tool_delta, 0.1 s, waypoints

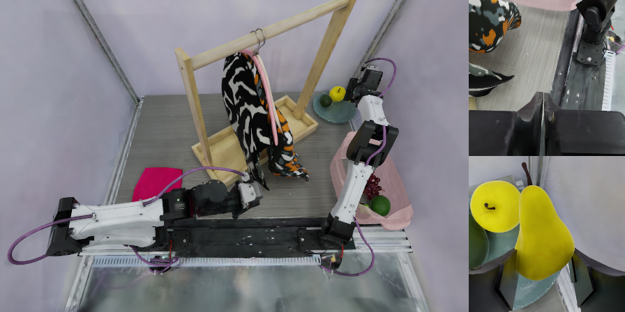R 561 733 740, 37 54 76, 92 -12 -36, 55. L 56 632 196, 90 36 22, 24 0 -97, 0. Camera 852, -2 87 50, 100 2 0

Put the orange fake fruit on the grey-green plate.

R499498497501499500459 L500500500500500500500
